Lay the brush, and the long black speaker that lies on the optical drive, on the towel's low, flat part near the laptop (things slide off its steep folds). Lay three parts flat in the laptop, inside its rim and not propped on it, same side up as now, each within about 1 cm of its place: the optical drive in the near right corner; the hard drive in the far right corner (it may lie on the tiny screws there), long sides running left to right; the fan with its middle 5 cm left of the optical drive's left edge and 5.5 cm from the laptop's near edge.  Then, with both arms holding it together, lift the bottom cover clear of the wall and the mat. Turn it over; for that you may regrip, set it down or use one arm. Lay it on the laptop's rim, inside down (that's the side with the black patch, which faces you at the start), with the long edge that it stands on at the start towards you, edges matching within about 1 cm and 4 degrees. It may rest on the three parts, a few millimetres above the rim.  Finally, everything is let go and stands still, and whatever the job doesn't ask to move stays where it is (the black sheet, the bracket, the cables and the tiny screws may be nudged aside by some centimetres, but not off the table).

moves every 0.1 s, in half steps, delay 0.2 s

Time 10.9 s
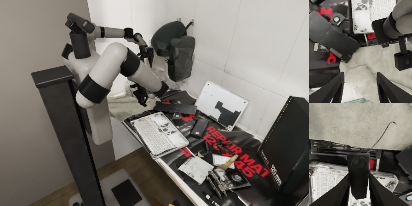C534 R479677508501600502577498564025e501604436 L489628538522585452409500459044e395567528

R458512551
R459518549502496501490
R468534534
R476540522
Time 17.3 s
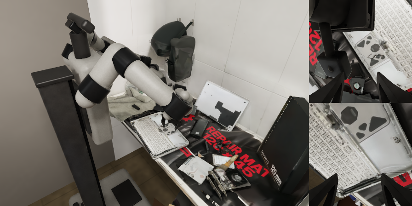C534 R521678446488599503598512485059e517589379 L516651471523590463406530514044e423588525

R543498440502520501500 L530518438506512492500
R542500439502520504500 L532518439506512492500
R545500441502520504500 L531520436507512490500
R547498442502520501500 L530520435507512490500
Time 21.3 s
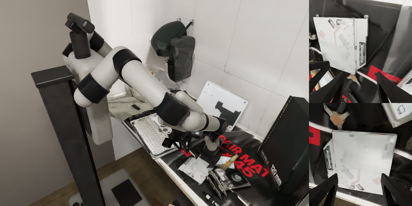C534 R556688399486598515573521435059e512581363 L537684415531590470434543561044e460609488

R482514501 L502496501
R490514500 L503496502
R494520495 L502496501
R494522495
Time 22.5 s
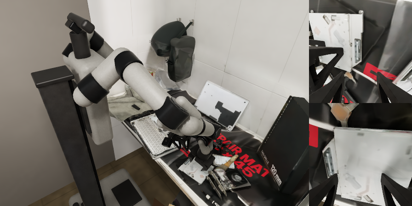C534 R551696400485598515573521435059e512585364 L537684416531591471433543561044e460608489

R498506496
R498506496
R498506496
R500504497
R500504497
R498504496
R498504496
R497504500
R496504505
R495502514
R492502521
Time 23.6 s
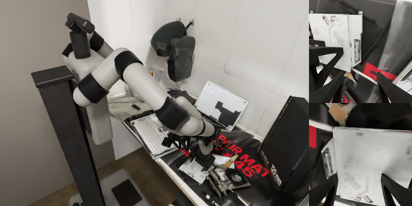C534 R551696400485598514573521435059e512585364 L537684416531591471433542561044e460608489

R490502527
R489502532
R490500530
R490498530
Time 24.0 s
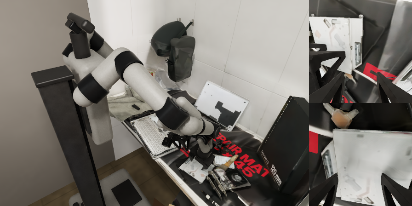C534 R552696403487598513573519435059e512586365 L537684416531591471433542561044e460608489

R491480513
R492464497
R509462474 L506502495
R525468462 L511504491
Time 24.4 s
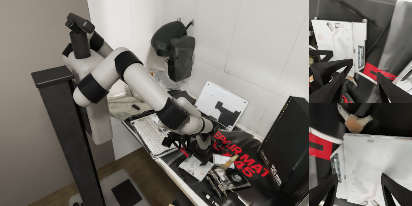C534 R550695407485598515573521435059e513587366 L537684416531591471433542561044e460608489

R520478465 L513504489
R514484473 L509506484
R515486479 L512506484
R517486480 L512504487
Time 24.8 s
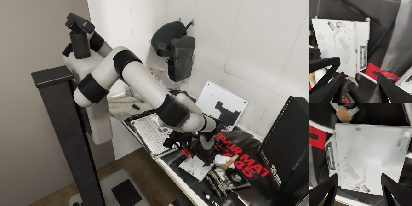C534 R553691402485598514574520435059e512583364 L538685415531591472433542561044e461608487

R513488485 L511502488
R511490488 L510502490
R508490489 L508502489
R508490489 L507502490
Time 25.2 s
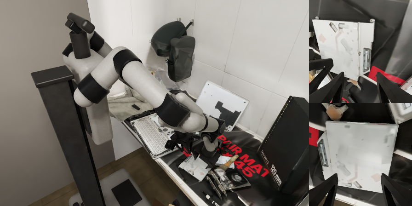C534 R555690399485598514574520435059e512582364 L540686413530591472432541561044e462609484

R510488490 L507500490
R511488488 L507500490
R506490492 L506500492
R504492495 L505500494
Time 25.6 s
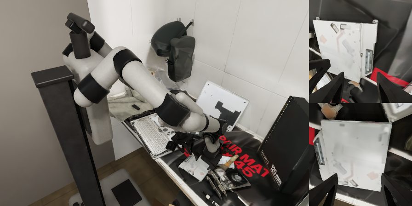C534 R557690397485598514574520435059e512582364 L541687412530591472432541561044e463609482

R502492497 L502500497
R502492497 L502498497
R501492498 L502498497
R501492498 L502498497
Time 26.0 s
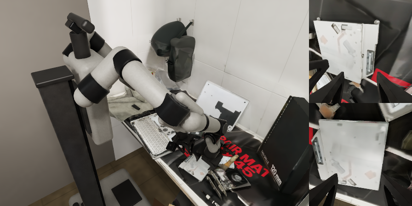C534 R557689397485598514573520435059e512582364 L541687412530591472432541561044e463609482

R501494498
R500496500
hold
hold
hold
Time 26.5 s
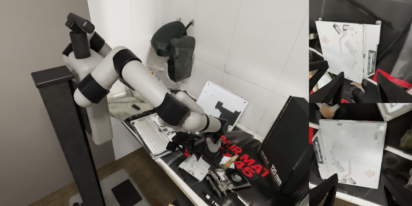C534 R557689396485598514573520435059e512581364 L541687411531591472433542561044e463609482

hold
R491504509 L491498509
R484508518 L483494517
R475514524 L472492529
R475516524 L469496539
R474518523 L470500535
R477518515 L481500526
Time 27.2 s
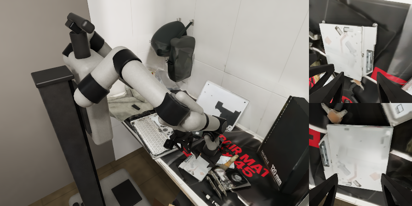C534 R556688400486598515573520435059e512582364 L538684413532590470434544561044e461609486

R484522508 L491502516
R490524503 L496502509
R493526503 L496502505
R497520500 L496502505
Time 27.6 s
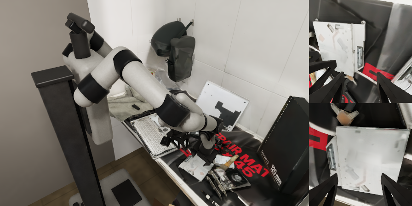C534 R553690403485598515573521435059e512583364 L535684416532590470434544561044e459608491

R499516502 L496502505
R499516502 L496504505
R500520500 L498502503
R501520498
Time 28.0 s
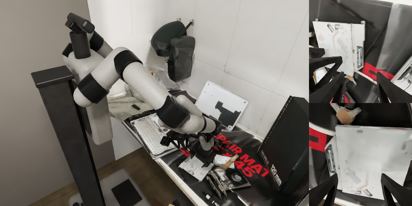C534 R552693403484598515573522435059e513585365 L535683416532590470434543561044e459608491

R500516500
R500510503
R500508503
R500506503
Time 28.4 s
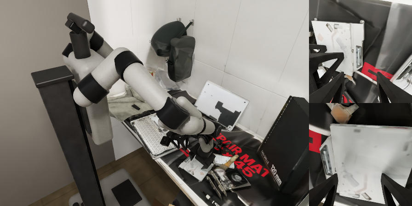C534 R552695403484598514573521435059e513586366 L535684417532590471433543561044e459608491

R500506503
R500504503
hold
hold
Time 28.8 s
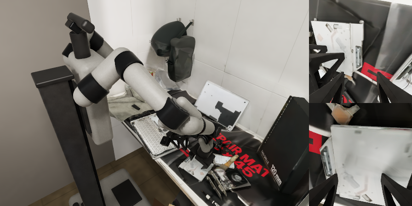C534 R552696403484598514573521435059e513587366 L535684417531590471433543561044e459608491

hold
hold
R496504502
R492504504
R483504507
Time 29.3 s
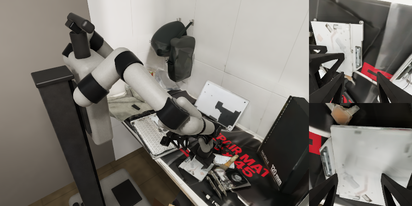C534 R552696403485598514573521435059e513587366 L535684417531590471433543561044e459608491

R476502510
R470502510
R471502506
R473500503
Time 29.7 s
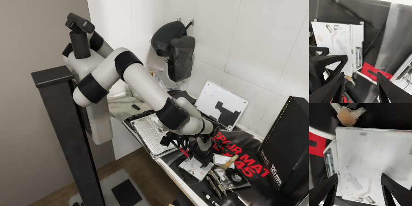C534 R550696405487598514573520435059e512587365 L535684417531590471433543561044e459608491

R473498503
R488480499
R504464491
R520464475 L506504495
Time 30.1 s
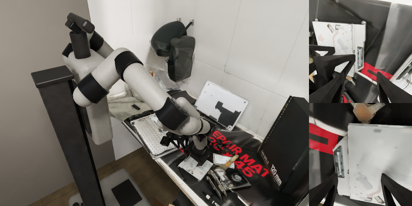C534 R546696407486598515573520435059e512586364 L535684417531590471433543561044e459608491

R528468471 L511506491
R522480474 L511506491
R522484476 L510502480
R517486483 L512504479
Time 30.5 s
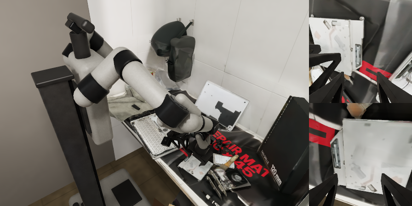C534 R549691403485598514574520435059e512583363 L536685418531591472432542561044e460608490

R515488483 L513504485
R512490487 L511500485
R511490488 L511498485
R507490490 L509498487
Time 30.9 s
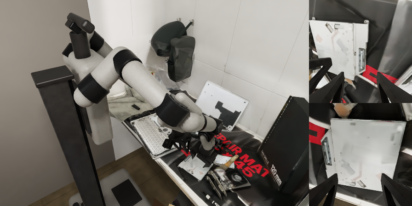C534 R553690400485598514574520435059e512582363 L537686415530591472432541561044e461609487

R506490492 L511498488
R506492492 L510500490
R507492490 L508500489
R505492494 L507498490
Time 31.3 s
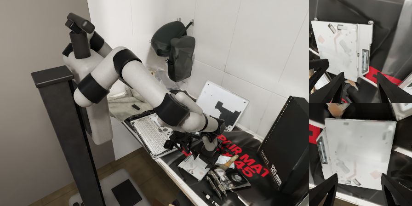C534 R555689399485598514574520435059e512581363 L539687414530591472432541561044e462609485

R501492498 L506496492
R498492499 L504496495
R498494499 L502498497
R498494499 L504498495
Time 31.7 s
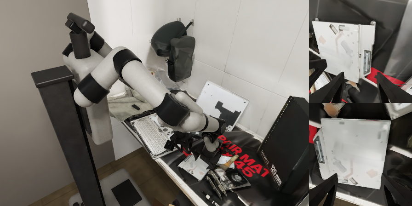C534 R556689398486598514573520435059e512581363 L539687413530591472432541561044e462609484

R498494499 L504498495
R500494500
hold
hold
hold
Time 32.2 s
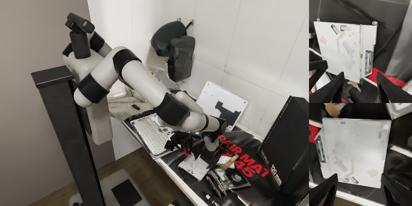C534 R556688398485598514573520435059e512581363 L540687413531591472433542561044e462609484

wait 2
R503504500505502496500 L507506497
R507506497511502491500 L515514496
R512516494519500481500 L515524493
R508528489522500479500 L510528493
R501524486512502487500 L503516492
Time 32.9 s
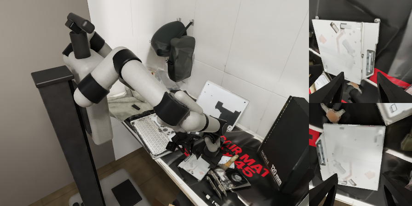C534 R558687398491597521574521436059e511580362 L542689413531591472433542561044e463610482

R493526485 L501512496
R497526500 L501512498
R499526504502498497500 L500516500
R497522500 L500510500
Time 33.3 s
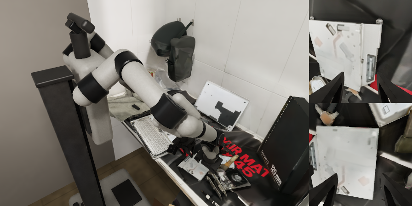C534 R559691396497596528575521437059e509580358 L543693412531591471433542561044e464611478

R497516500 L500506497
R500516500 L500506497
R500518503 L498510499
R500518503 L500510500
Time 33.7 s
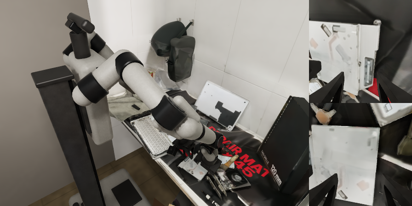C534 R559694396498596529575520437059e509581359 L543695412531591471433542561044e464612477

R499516504 L498510499
R498516503 L500506497
R499512502
R502508501
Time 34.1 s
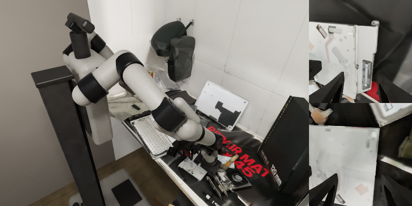C534 R559696396498596529575520437059e509583359 L543697412531591472433542561044e464612476

R502506501
R499506502
R499506502
R499506504
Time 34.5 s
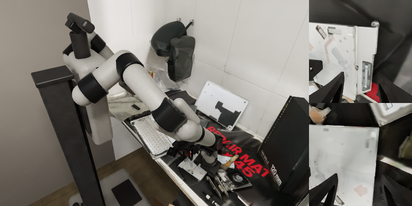C534 R559697396498596529575520437059e510584360 L543697412531591471433542561044e464612476

R499504502
hold
hold
hold
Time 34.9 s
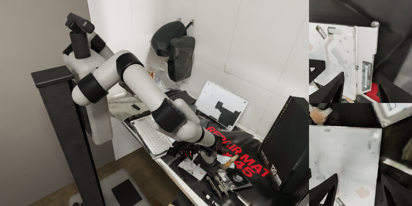C534 R559698397498596529576521438059e510584360 L543697412531591471433542561044e464612476

R496500502
R493502507
R486500512
R480500520
R476500520 L500498500
R479498515
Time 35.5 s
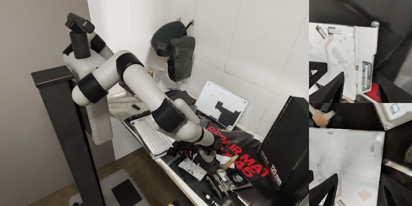C534 R558698399499596529576519438059e509584360 L543697412531591471433542561044e464612476

R480496518504500505500 L502494501
R480494520505498506500 L502488501
R479488519509498511500 L502480497
R479482519512496514500 L507470493
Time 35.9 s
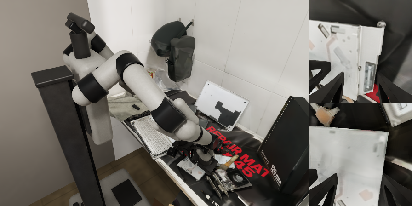C534 R556697399501596527576518437060e509583359 L542697412531591472433542561044e464612476

R483472517512496514500 L515458486
R483466517512496514500 L517452483
R483464520513496517500 L518450486
R481464523514496518500 L515450489
